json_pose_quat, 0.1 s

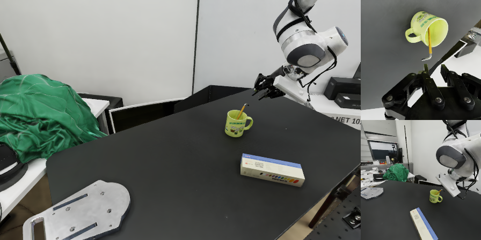R 600 -332 189, 59 9 -80, 55 69 48, 31. Camera 127 387 588, 68 -47 -56, -55 -83 2
{"arm": {"position": [0.600, -0.332, 0.189], "rotation": [0.268, 0.361, 0.878, 0.163], "gripper": 0.031}}

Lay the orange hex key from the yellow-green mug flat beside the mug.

{"arm": {"position": [0.602, -0.335, 0.187], "rotation": [0.270, 0.361, 0.878, 0.160], "gripper": 0.032}}
